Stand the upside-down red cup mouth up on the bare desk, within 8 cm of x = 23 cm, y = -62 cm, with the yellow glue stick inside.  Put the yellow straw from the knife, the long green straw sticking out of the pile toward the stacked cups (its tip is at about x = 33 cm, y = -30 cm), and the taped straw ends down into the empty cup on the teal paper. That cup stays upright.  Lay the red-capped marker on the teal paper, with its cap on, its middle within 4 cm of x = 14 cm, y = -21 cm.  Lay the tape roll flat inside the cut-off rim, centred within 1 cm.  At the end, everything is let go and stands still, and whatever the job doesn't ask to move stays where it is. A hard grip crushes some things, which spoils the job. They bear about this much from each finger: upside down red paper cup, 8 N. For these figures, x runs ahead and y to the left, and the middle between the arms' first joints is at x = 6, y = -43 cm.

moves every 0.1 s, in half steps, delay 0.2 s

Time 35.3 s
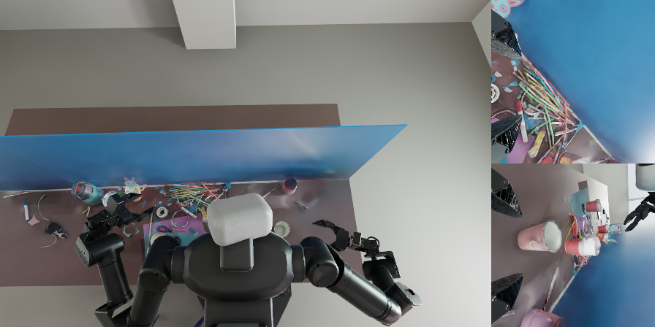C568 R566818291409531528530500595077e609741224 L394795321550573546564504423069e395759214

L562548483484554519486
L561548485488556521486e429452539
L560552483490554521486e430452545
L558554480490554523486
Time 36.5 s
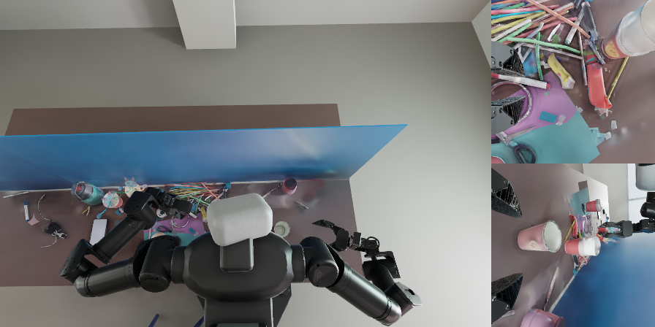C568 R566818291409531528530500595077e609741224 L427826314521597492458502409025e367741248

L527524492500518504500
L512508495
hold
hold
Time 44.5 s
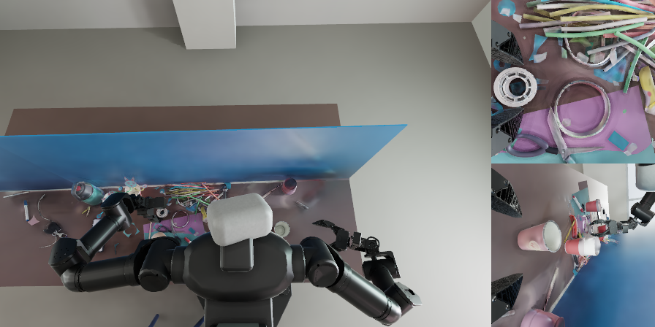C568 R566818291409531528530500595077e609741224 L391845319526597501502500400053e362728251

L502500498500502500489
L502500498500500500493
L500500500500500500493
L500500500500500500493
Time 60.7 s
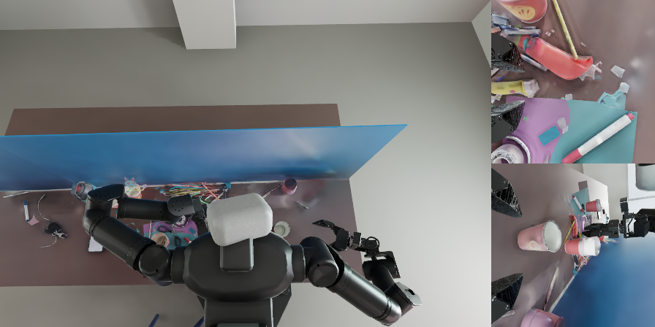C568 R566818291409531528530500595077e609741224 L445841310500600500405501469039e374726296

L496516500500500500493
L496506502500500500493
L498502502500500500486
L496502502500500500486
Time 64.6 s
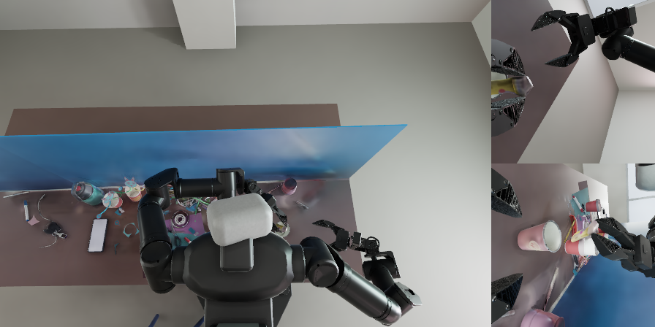C568 R566818291409531528530500595077e609741224 L540802291562551440430500428029e416750315

L504496498
L502496498
L502496498
L502496498
L502496498
L502496500
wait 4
L500516502
L500532502
L496554502
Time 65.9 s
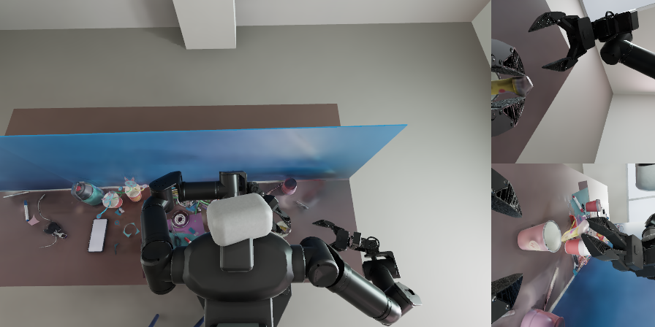C568 R566818291409531528530500595077e609741224 L542803291563550440430501428029e418753313

L496564500
L494564500
L494558498
L496544498
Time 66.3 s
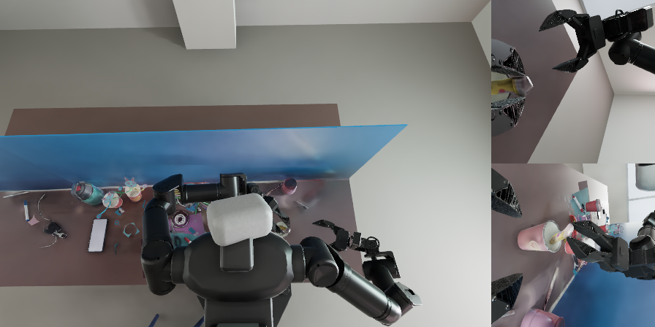C568 R566818291409531528530500595077e609741224 L541814292563550440430502428029e420756311

L496532498
L496516498498500502514
L496508498498500502509
L498504498500502502506
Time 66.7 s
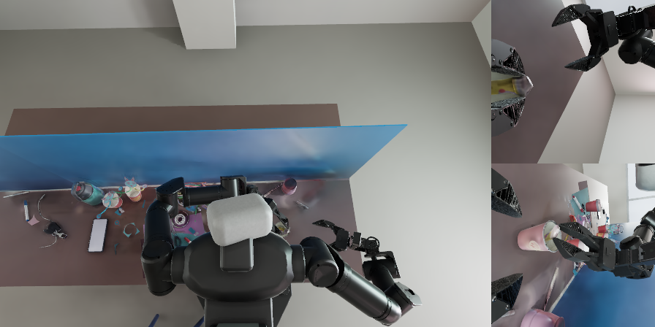C568 R566818291409531528530500595077e609741224 L541819292563550440431501428031e421758310

L498504498
L498504500
L496506500
L496506500
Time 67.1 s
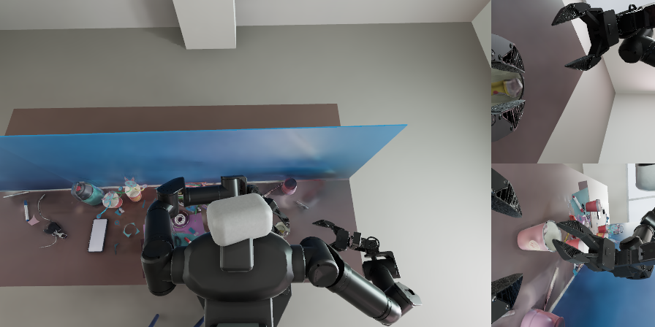C568 R566818291409531528530500595077e609741224 L541819291562550440430501429037e422758310

L498504500
hold
hold
hold
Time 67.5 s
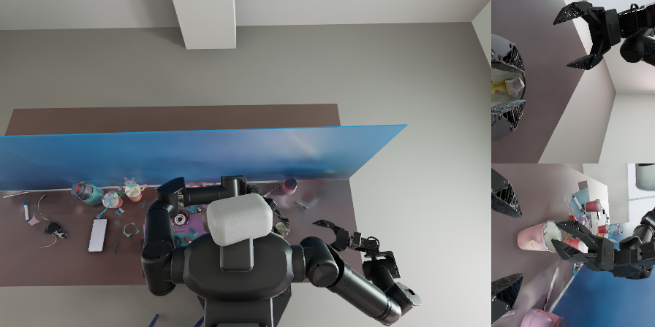C568 R566818291409531528530500595077e609741224 L540820291561550439430500429037e420757311

L487484511
L474468520
L448454530508502507500
L424448528515504513500
L398450520527514520493
L381458511534520527493
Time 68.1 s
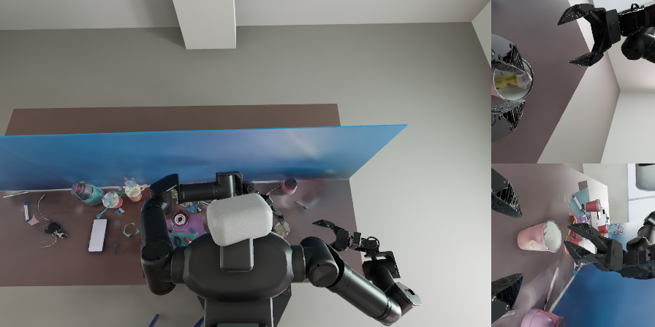C568 R566818291409531528530500595077e609741224 L527812296555560442428499431036e412748314

L373468508536528527486
L371474508536536525486
L377482515536542523489
L384486517535546519495
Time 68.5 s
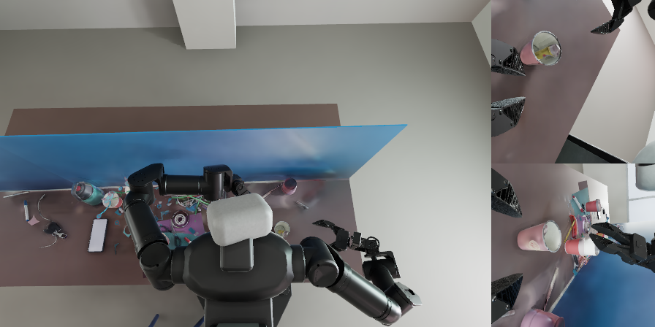C568 R566818291409531528530500595077e609741224 L501807299529582451414500449022e400733317

L396496518533550515500
L406502517531552512500
L423508514529554508500
L435514515530554504500
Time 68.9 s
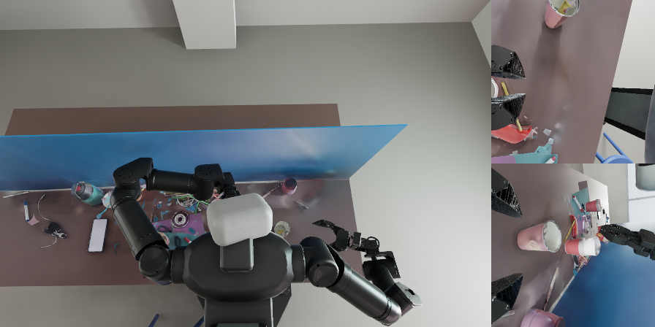C568 R566818291409531528530500595077e609741224 L480807303504594467401499484019e395722318

L447522512528554502500
L455526507526556500500
L468532502526556496500
L480538498527554492500
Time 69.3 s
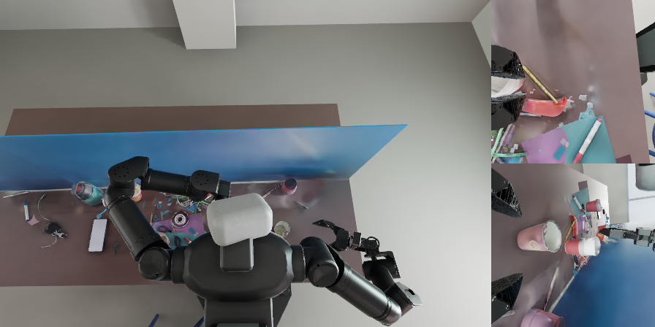C568 R566818291409531528530500595077e609741224 L470812307495599490403497524019e393718317

L491544491527552490500
L499548486527552486500e496508496
L512554477525552482500e494518494
L516558473523550482500
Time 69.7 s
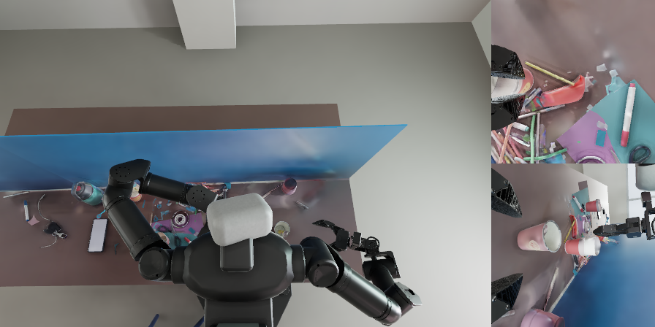C568 R566818291409531528530500595077e609741224 L470820309503599512417496555019e392719316

L516552469517540483500
L512546471513530487500
L506526480505516492500
L495510486
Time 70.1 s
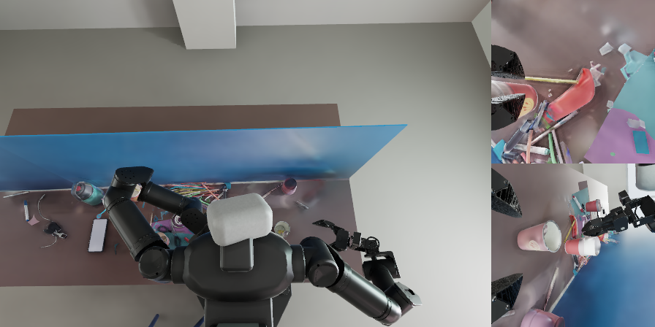C568 R566818291409531528530500595077e609741224 L475830305523594524437495578019e391724314

hold
hold
hold
hold
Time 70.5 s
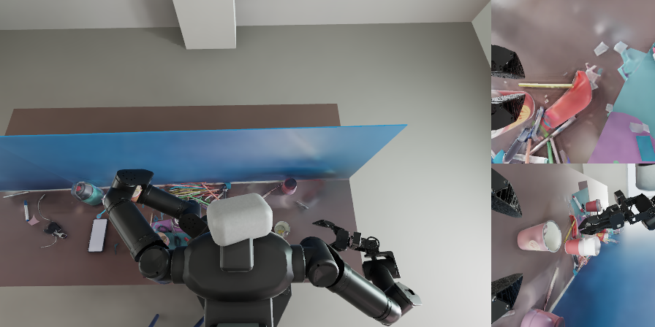C568 R566818291409531528530500595077e609741224 L474831304523594524438495578019e390726313

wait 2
L500520498
L498538498
L496554498
L496560498
L498548498
L498534496
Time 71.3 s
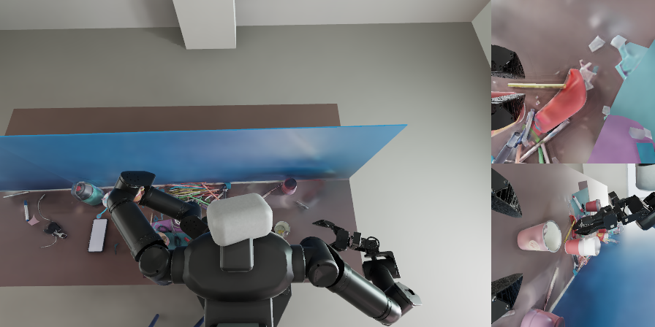C568 R566818291409531528530500595077e609741224 L473841304523594524438495578019e392730313

L502516498500500500493
L500506498500500500493
L502502500500500500489
L502502500500500500492
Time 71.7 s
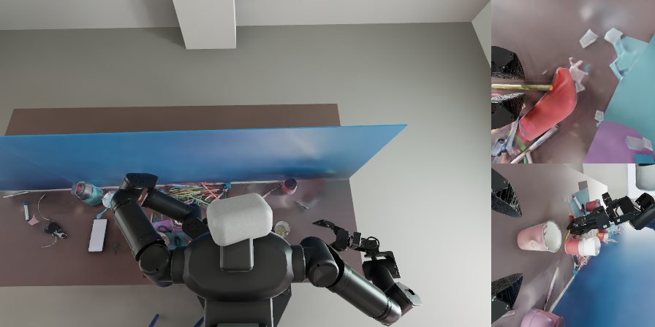C568 R566818291409531528530500595077e609741224 L473844304523594524438495578014e393732313

hold
hold
hold
hold
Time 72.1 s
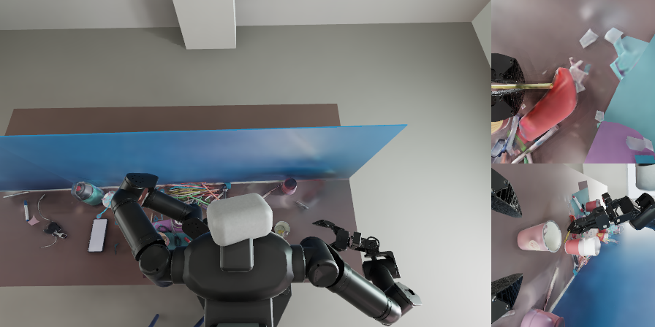C568 R566818291409531528530500595077e609741224 L474844304523594524438495578005e392732313

L498486494
L497474490
L484450479494498506500
L468436471489494513500
L452424476480490523500
L434422477472486530500
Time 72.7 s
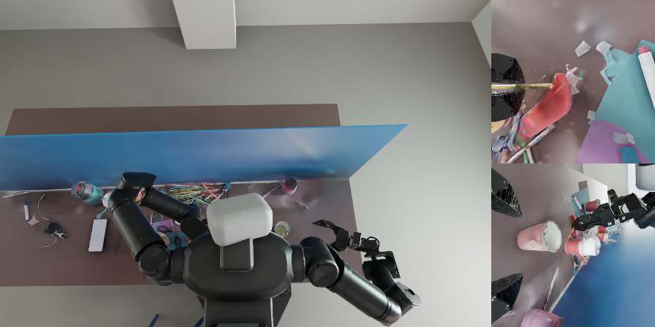C568 R566818291409531528530500595077e609741224 L467835298514598516435496576005e391725314

L427422490469478532500
L420428492467474534500
L416438496468470530500
L414444493468464526500
